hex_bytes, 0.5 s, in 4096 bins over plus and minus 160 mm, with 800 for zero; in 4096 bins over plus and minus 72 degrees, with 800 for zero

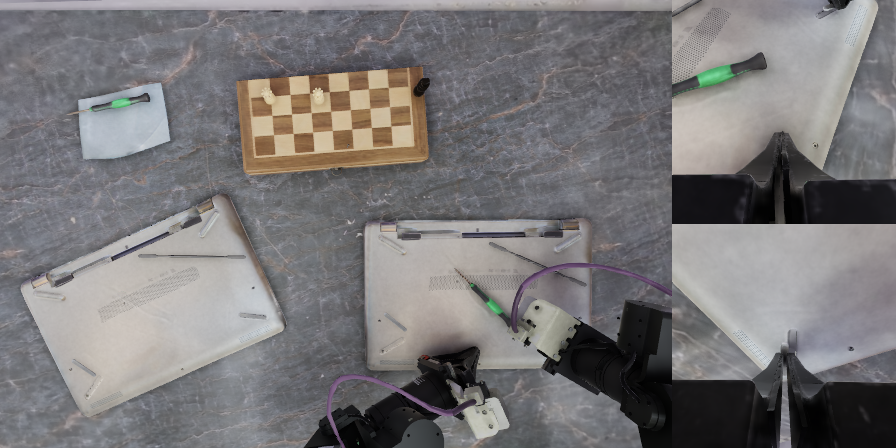R 352 701 -211, -14 99 5, 51 3 86, 4. L 212 705 -222, 86 31 40, 42 0 -91, 0. Camera 739, 0 100 -3, 100 0 0

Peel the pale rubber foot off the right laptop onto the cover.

8027FE7F67FB809804FFF8028037FE800800800FFF
